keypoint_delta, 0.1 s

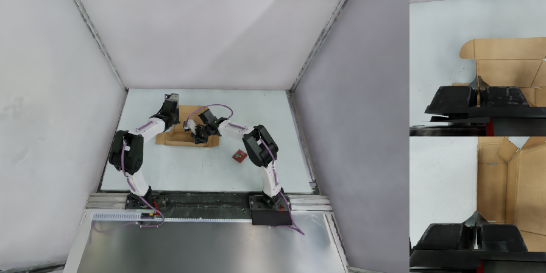R -60 930 502, -70 71 0, 5 5 100, 1. L -183 878 631, 1 66 75, 100 4 -5, 1. Camera 985, -1 87 50, 100 1 0

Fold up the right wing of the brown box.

R500499500502503510502501501 L499500500526501499477499502
